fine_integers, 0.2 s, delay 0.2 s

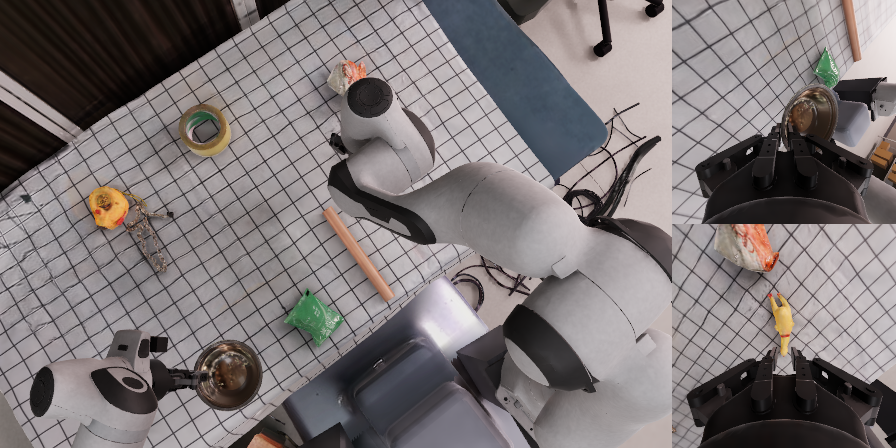R 567 -162 101, -1 0 -100, -68 -73 0, 23. L 351 337 116, -26 -39 -88, -48 -74 47, 10. Camera 315 41 1268, 13 -7 -99, -50 -86 0
56739,-16199,10106,29238,-11455,-99,2314,35109,33668,11647,25600,-7575,-1935,973

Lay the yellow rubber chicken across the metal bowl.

59081,-18565,9514,30224,-8501,-16,6958,35082,33657,11641,25596,-7576,-1943,7
